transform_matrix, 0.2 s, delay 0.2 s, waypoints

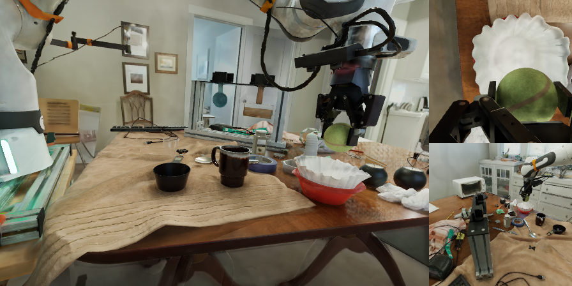R 651 -375 135, -1 -1 -100, 21 98 -1, 64. Camera 195 -650 210, 46 86 -22, 89 -46 8
matrix: -0.978 0.210 -0.006 0.651 0.210 0.978 -0.007 -0.375 0.004 -0.008 -1.000 0.135; gripper: 0.064

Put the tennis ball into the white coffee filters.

matrix: -0.982 0.191 0.001 0.650 0.191 0.982 -0.006 -0.370 -0.002 -0.006 -1.000 0.122; gripper: 0.024
